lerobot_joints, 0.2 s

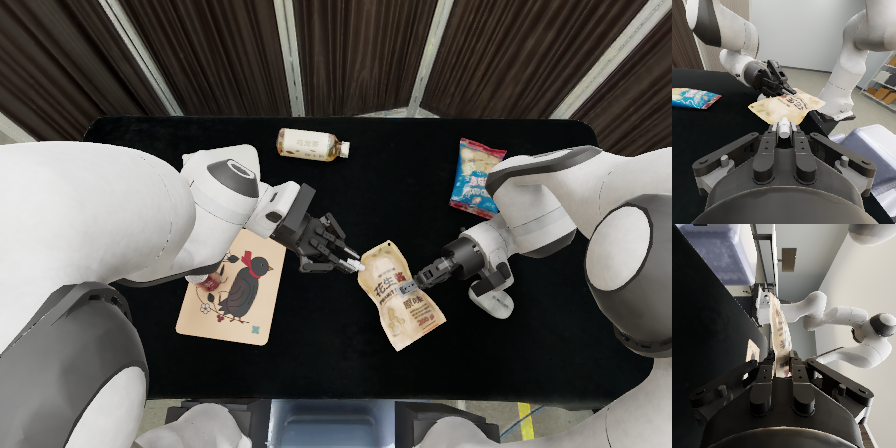R joints -16 29 1 -133 45 77 58, 296 -130 160, -51 86 0, 0 0 100, 16. L joints -27 10 17 -142 -69 104 95, 345 -16 169, -34 -84 -42, -94 29 20, 18. Camera 150 -4 853, 37 2 -93, 5 -100 0
{"right_j1.pos": -16.4, "right_j2.pos": 29.4, "right_j3.pos": 1.3, "right_j4.pos": -132.7, "right_j5.pos": 45.3, "right_j6.pos": 77.5, "right_j7.pos": 58.1, "right_grip.pos": 19, "left_j1.pos": -26.6, "left_j2.pos": 10.2, "left_j3.pos": 16.7, "left_j4.pos": -142.2, "left_j5.pos": -69.2, "left_j6.pos": 104.0, "left_j7.pos": 95.0, "left_grip.pos": 21}

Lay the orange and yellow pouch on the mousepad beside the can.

{"right_j1.pos": -16.3, "right_j2.pos": 29.4, "right_j3.pos": 1.2, "right_j4.pos": -132.6, "right_j5.pos": 45.3, "right_j6.pos": 77.5, "right_j7.pos": 58.1, "right_grip.pos": 0, "left_j1.pos": -26.0, "left_j2.pos": 13.8, "left_j3.pos": 16.8, "left_j4.pos": -138.0, "left_j5.pos": -66.3, "left_j6.pos": 99.4, "left_j7.pos": 85.4, "left_grip.pos": 0}
